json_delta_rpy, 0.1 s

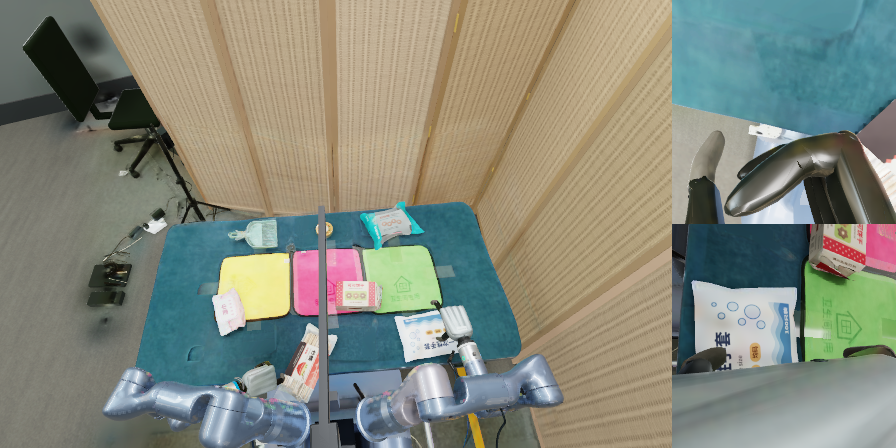R 284 -367 127, 32 46 -83, 93 2 37, 104, tips -13 66 140, -17 158 142, -28 81 97, -43 83 85, -57 80 72. L 166 235 22, 12 7 -99, 23 -97 -4, 103, tips 14 63 142, 19 156 142, 37 80 103, 46 81 82, 59 86 68. Camera -122 -18 1328, 57 -2 -82, -7 -100 -2

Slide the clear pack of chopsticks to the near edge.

{"left": {"position": {"x": 1.9, "y": -1.7, "z": 11.9}, "rotation": {"roll": -0.1, "pitch": -0.1, "yaw": -0.2}}}
